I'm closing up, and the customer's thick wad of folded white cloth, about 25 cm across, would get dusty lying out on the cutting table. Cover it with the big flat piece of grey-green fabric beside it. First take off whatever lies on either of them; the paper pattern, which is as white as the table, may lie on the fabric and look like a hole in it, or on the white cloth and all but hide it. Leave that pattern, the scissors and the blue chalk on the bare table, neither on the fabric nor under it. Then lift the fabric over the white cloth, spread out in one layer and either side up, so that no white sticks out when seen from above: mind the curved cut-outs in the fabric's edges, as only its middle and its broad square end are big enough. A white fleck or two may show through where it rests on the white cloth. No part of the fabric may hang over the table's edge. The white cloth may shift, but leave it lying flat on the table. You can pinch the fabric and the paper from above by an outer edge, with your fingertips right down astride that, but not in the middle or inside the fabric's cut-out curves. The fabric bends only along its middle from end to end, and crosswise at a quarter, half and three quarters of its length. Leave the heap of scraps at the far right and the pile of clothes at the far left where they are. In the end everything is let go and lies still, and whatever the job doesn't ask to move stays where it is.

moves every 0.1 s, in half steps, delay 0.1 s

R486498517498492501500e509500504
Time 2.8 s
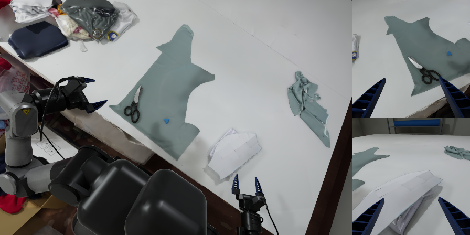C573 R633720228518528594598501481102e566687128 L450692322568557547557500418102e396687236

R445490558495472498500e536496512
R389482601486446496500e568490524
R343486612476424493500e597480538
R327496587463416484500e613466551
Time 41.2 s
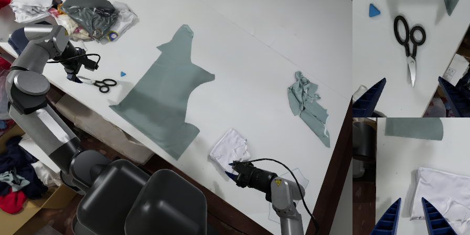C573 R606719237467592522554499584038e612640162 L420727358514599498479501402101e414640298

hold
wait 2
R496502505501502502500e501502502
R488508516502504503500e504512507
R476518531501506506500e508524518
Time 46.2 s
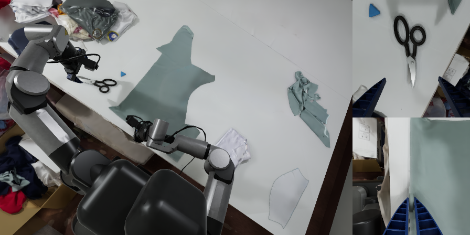C573 R488745288467592523558500582009e568660246 L420727358514599498479501402101e414640298

R486418483
R484418484
R486420483
R491450491
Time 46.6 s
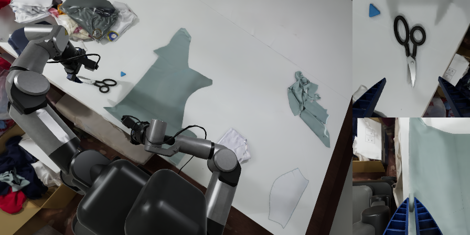C573 R485730284467592523558500582009e569652247 L420727358514599498479501402101e414640298

R497482499e498478501
Re500488500
R504500503
hold
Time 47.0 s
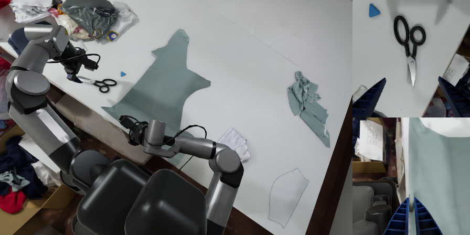C573 R485727283467591523557500582009e569648247 L420727358514599498479501402101e414640298

hold
R520500503
R534500504500496500491
R555500508500492500491
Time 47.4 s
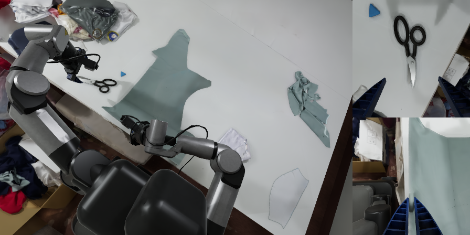C573 R488727284467592523556499583009e572648246 L420727358514599498479501402101e414640298

R567498509500492500491
R553500509500496500491
R551500510498494501491
R560498513498492501491
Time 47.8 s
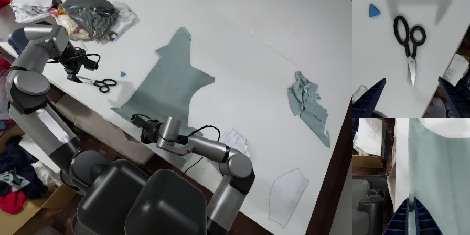C573 R499727285466592520550500587009e581648241 L420727358514599498479501402101e414640298

R573498521501496502491
R571500517501494502491
R571500517500494500491
R572498519500494500491
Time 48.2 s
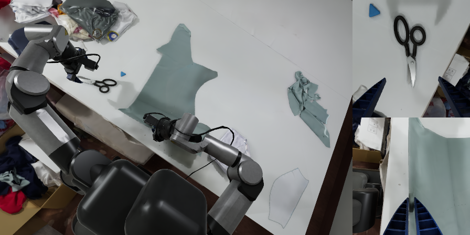C573 R514727288465592519545499589009e589649236 L420727358514599498479501402101e414640298

R572498519500494500491
R574500518498496501491
R571500517498496501491
R572502519500496500491
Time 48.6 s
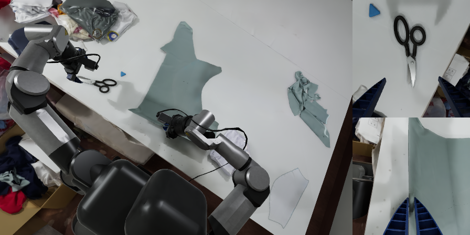C573 R528727292464592516540500592009e594649231 L420727358514599498479501402101e414640298

R573500517501494502491
R572500515501496502491
R574502514500498500491
R574502509500496500491
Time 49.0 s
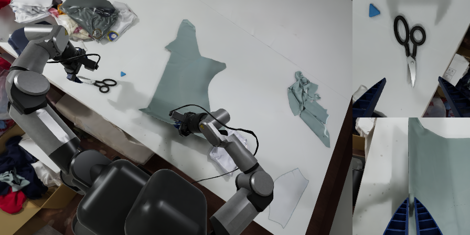C573 R543727294463592515535499594009e598651227 L420727358514599498479501402101e414640298

R574502509500496500491
R574502505
R573502500498500501491
R574502498
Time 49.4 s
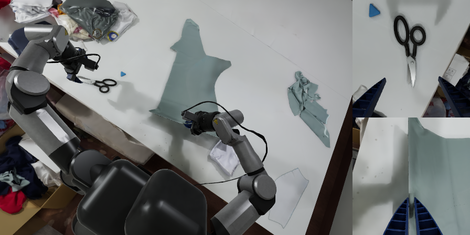C573 R558727295462592513532499595009e600651224 L420727358514599498479501402101e414640298

R574502493500500500491
R575502486
R573504483
R568504474e519486473
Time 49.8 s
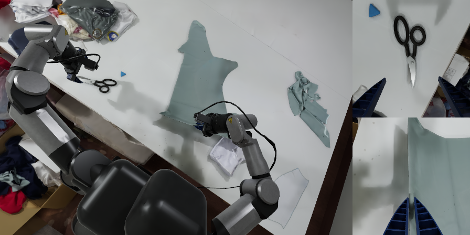C573 R572728292462592513531499595009e603651220 L420727358514599498479501402101e414640298

R564504467e521484468
R569504464
R559504458500504500491
R555508451498506501491
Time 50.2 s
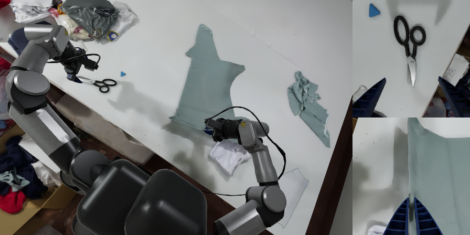C573 R585728285462592513532499595009e608650213 L420727358514599498479501402101e414640298

R551506449500506500491
R543506442
R538506437500506500491
R534506438
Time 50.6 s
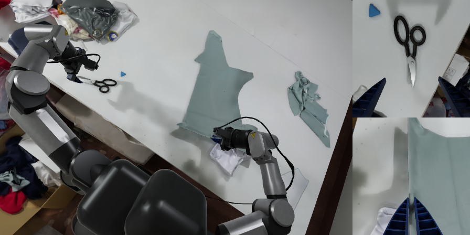C573 R594729274463592515535499594009e612648202 L420727358514599498479501402101e414640298

R530506435501506502491e514478439
R526506431e512476436
R527508425497504499491
R519508428497506499491
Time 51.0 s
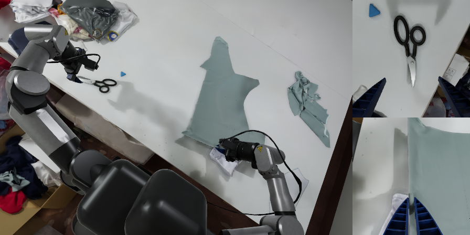C573 R600730261463592516538499592009e615644189 L420727358514599498479501402101e414640298

R517508427
R516508425500504500491
R511508425500506500491
R509508422498506501491
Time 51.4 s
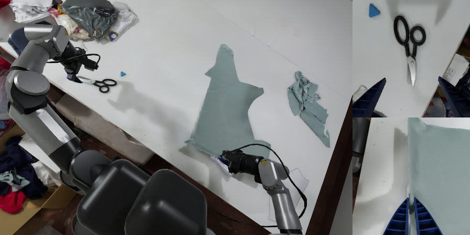C573 R603731247464592518542499591009e615640177 L420727358514599498479501402101e414640298

R508508424
R508508427498504501491
R504508434
R503508443500504500491
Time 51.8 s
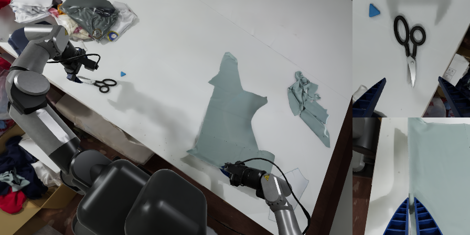C573 R604732233464592518543499590009e613636166 L420727358514599498479501402101e414640298

R501506456
R499504466
R499504473498502501491
R501504477
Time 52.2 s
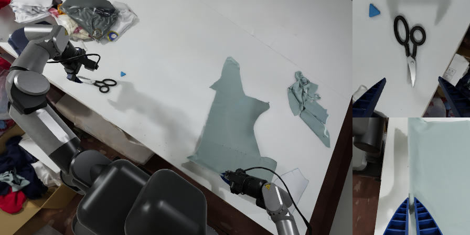C573 R604733226464592519545499589009e611633161 L420727358514599498479501402101e414640298

R500502479
R500502484
R499502487
R499502487
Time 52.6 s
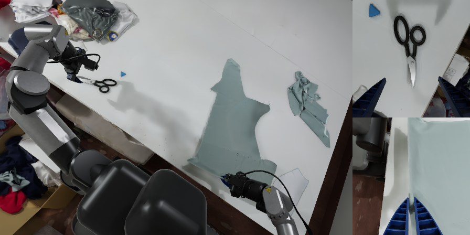C573 R605733223464592519545499589009e610632159 L420727358514599498479501402101e414640298

R499502487500502500491
R499504487
R499502489
R499502494
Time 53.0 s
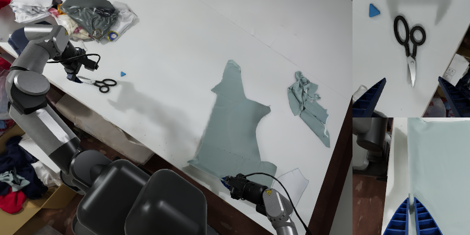C573 R605733221465592519546499589009e609631158 L420727358514599498479501402101e414640298

hold
hold
hold
hold
R498526497500502500491
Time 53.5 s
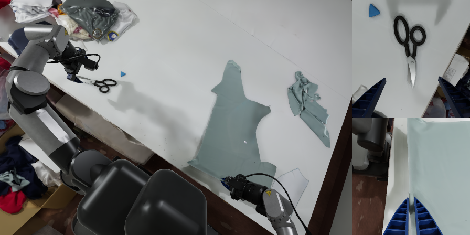C573 R605734220465592519546499589009e609632158 L420727358514599498479501402101e414640298

R496552493500504500491
R493546492
R495526496
R500510500500500500522
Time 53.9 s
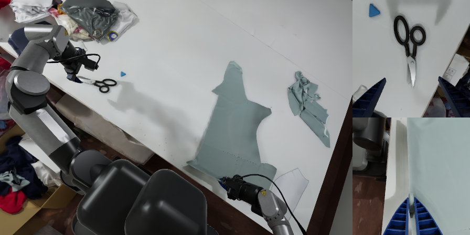C573 R604741219465592520548499588009e610633159 L420727358514599498479501402101e414640298

R500504500500500500522
R500502500500500500517
hold
hold
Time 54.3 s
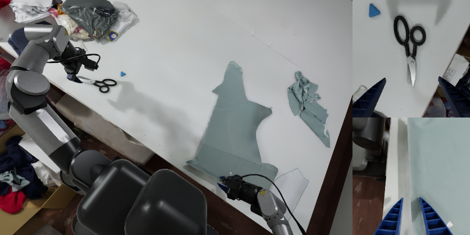C573 R604741219465592520548499588030e610634159 L420727358514599498479501402101e414640298

hold
hold
R496468493500500500505
R492436486500500500505
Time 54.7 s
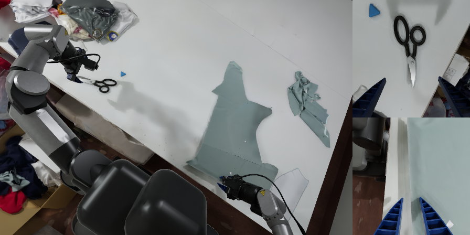C573 R603740218464591519547500588032e609632157 L420727358514599498479501402101e414640298

R494418485502500499535
R492420486502500499533
R494420485500500500540
R494418485500500500538
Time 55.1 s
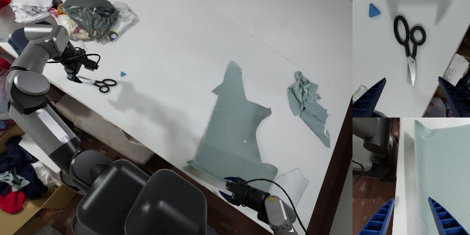C573 R602724215464591519548501588076e604625152 L420727358514599498479501402101e414640298

R499450494501500497526
R500482500501500497509
hold
hold
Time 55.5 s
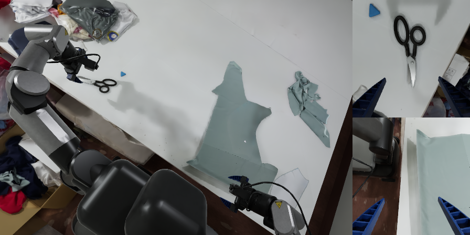C573 R601718214464592519547500588101e602622149 L420727358514599498479501402101e414640298

hold
hold
hold
hold
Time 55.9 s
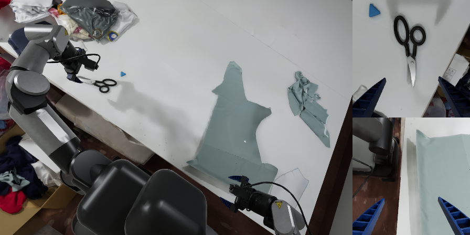C573 R601718214465592519548500588101e601622149 L420727358514599498479501402101e414640298

hold
hold
hold
hold
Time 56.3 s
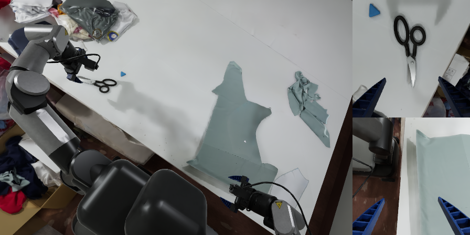C573 R601718214465592519548500588101e601622149 L420727358514599498479501402101e414640298

hold
hold
hold
hold
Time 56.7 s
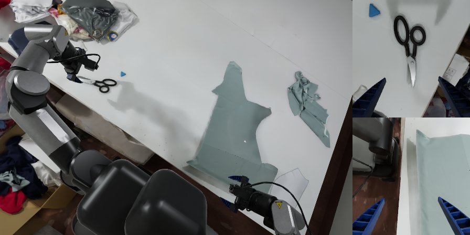C573 R601718214465592519548500588101e601622149 L420727358514599498479501402101e414640298

done
